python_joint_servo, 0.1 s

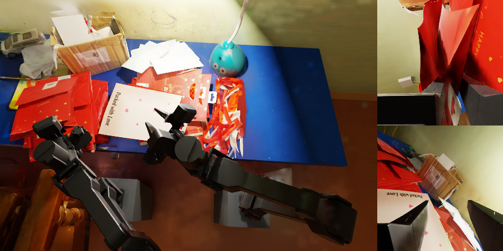R joints 68 62 38 13 24 -31, 203 81 258, 71 68 -17, 64 -51 58, 45. L joints 48 28 11 0 10 100, 201 408 152, 76 58 -30, -30 -9 -95, 11. Camera -42 -23 872, 35 1 -94, 5 -100 0
right.servo_j([1.185, 1.078, 0.663, 0.222, 0.414, -0.549])
right.gripper.move(0.045)
left.servo_j([0.833, 0.492, 0.194, -0.006, 0.175, 1.743])
left.gripper.move(0.011)

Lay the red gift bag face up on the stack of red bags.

left.servo_j([0.724, 0.403, 0.183, -0.085, 0.069, 1.705])
left.gripper.move(0.024)
